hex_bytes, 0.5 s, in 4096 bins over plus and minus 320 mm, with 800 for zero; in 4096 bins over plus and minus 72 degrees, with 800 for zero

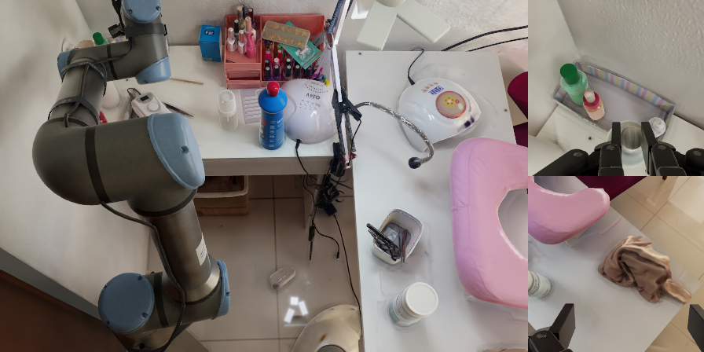R 464 822 -31, 35 88 31, 68 -1 -73, 88. L -334 1025 882, -30 81 50, 86 0 51, 18. Camera 1240, 0 91 41, 100 0 0

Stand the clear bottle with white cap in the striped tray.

8008008008008008000008E381D900800800800FF5
